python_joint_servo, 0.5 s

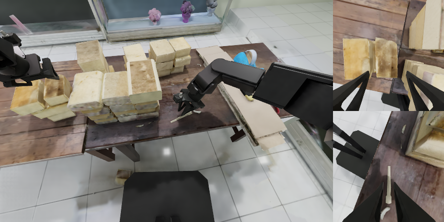R joints -57 26 79 -72 -30 69 25, 495 -61 59, -25 44 -86, 88 47 -1, 23. L joints 89 -71 -108 103 108 49 -40, 546 446 206, 35 13 -93, 34 -94 0, 84. Torso joints 59. Base. Camera 215 25 545, 51 -3 -86, -2 -100 2
right.servo_j([-0.990, 0.457, 1.374, -1.260, -0.530, 1.196, 0.441])
right.gripper.move(0.023)
left.servo_j([1.562, -1.232, -1.891, 1.796, 1.880, 0.860, -0.691])
left.gripper.move(0.084)
torso.move(0.059)
base.move(0.000, 0.000, 0.000)

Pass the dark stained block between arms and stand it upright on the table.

right.servo_j([-0.994, 0.459, 1.376, -1.271, -0.526, 1.196, 0.437])
right.gripper.move(0.024)
left.gripper.move(0.085)
